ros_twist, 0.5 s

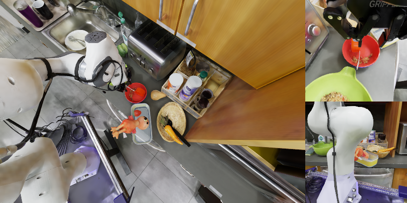R 413 208 145, 6 -13 -99, -84 -54 1, 44. Camera 365 -107 806, 17 23 -96, 83 -56 1

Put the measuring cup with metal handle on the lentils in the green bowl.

twist: {linear: {x: 0.006, y: 0.029, z: -0.017}, angular: {x: 0.00, y: -0.02, z: -0.07}}
gripper: {position: 0.045}
